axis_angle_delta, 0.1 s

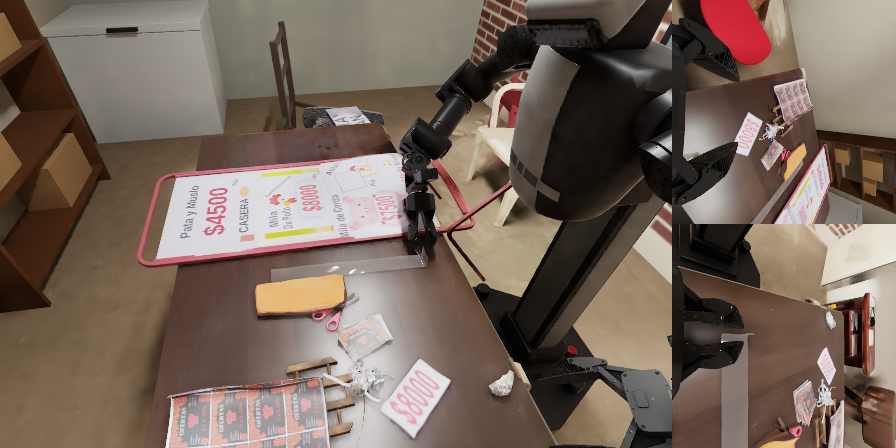R 255 -64 33, 2 76 -65, 100 -3 0, 19. L 272 449 222, 77 -29 -56, -36 -93 -1, 92. Camera 601 629 806, -10 -73 -67, -99 14 0

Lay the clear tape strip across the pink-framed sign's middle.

right position: 0.1 0.1 -0.1; rotation: 0.88 0.29 -0.36 0.1; gripper: 0.0
